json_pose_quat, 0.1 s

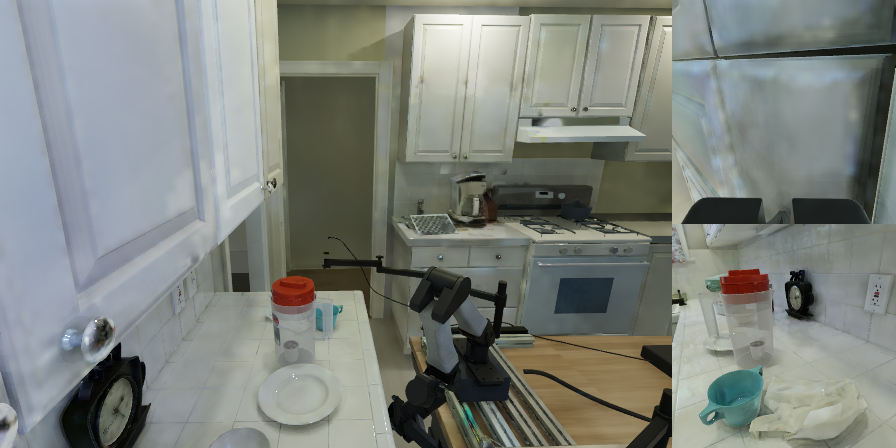R 290 83 91, 71 -3 -71, 70 -10 71, 0. Camera 464 861 871, -6 -96 -26, -100 6 0
{"arm": {"position": [0.290, 0.083, 0.091], "rotation": [0.267, 0.690, 0.614, 0.274], "gripper": 0.000}}

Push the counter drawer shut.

{"arm": {"position": [0.298, 0.084, 0.093], "rotation": [0.279, 0.690, 0.605, 0.284]}}
